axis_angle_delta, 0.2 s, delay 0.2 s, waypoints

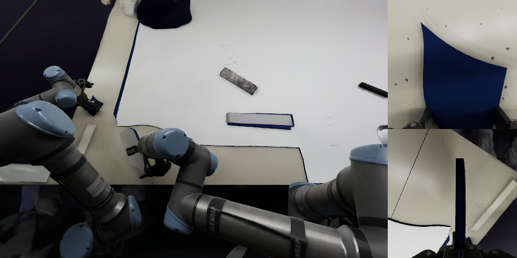R 327 221 260, 24 54 -81, -47 79 39, 5. L 654 642 6, -1 0 -100, -16 -99 1, 73. Camera 121 1 875, 42 1 -91, 1 -100 -1

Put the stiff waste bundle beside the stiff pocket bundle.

right position: 4.3 -0.1 -10.2; rotation: 0.70 0.70 -0.16 42.2; gripper: 0.0
left position: 0.0 0.1 4.6; rotation: 0.85 -0.22 -0.48 0.5; gripper: 3.3
